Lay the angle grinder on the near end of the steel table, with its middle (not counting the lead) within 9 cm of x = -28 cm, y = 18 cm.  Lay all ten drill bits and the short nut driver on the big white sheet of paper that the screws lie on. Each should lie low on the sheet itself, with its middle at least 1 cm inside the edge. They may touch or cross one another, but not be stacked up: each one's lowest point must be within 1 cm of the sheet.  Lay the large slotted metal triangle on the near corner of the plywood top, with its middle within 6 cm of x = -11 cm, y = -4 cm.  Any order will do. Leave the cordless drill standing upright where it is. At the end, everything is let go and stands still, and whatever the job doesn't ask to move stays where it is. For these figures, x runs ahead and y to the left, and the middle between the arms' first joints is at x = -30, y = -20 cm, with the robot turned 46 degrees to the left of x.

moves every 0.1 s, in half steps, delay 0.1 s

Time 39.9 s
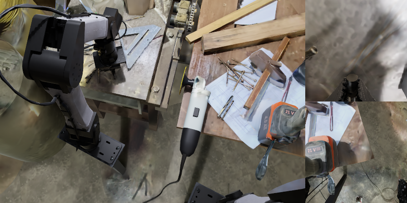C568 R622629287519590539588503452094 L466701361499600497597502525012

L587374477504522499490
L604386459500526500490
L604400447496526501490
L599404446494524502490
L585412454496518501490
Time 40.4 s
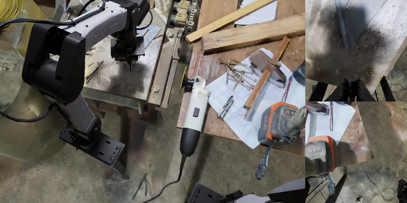C568 R622629287519590539588503452094 L485682359500600501600500505012

L574424458496514501490
L565446457493512505490
L565462457491512505490
L568472460493512505490
L571476462495512504490
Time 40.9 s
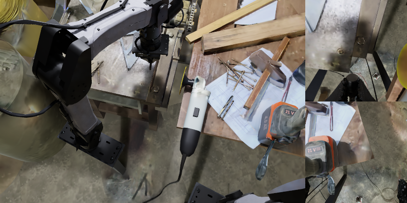C568 R622629287519590539588503452094 L502672354500600501599500490012

L574480465496514501490
L577484466496514501490
L577486466496514501490
L579486465498514501490
L579486465498514501490
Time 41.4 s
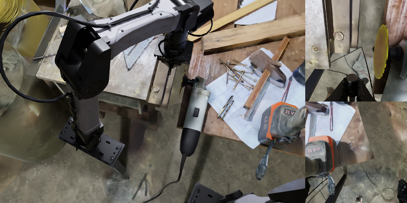C568 R622629287519590539588503452094 L518671349499600500597501477012

L577488466498514501490
L575494466499514503490
L574500465497514503490
L572508465497514503490
L572512465497516503490
